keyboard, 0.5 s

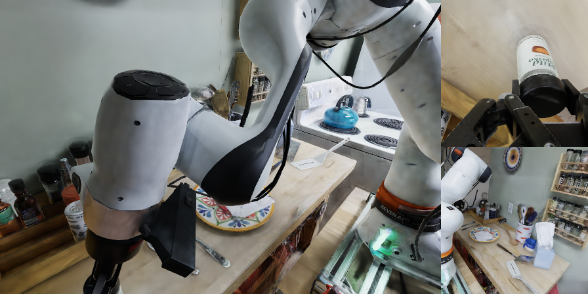R -171 366 204, -32 95 -2, 8 1 -100, 50. Camera 472, 2 45 89, 100 -4 0

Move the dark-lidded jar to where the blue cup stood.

> r1 x40
